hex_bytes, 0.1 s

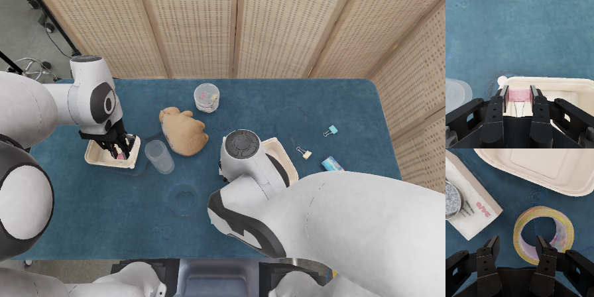R 45 767 186, 2 100 0, 70 -1 -72, 49. L -342 758 281, -4 91 -41, -100 -1 9, 28. Camera 856, 0 93 37, 100 0 0

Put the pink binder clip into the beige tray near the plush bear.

8008008008008008006B18008008007FA8087F3FF6
